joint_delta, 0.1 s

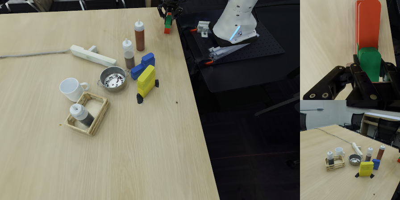R joints -20 10 -4 -167 24 177 -115, 277 -160 53, 0 0 -100, -92 39 0, 31. Camera 548 592 621, -10 -44 -89, -98 21 1

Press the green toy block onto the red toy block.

R532498467502487490512523
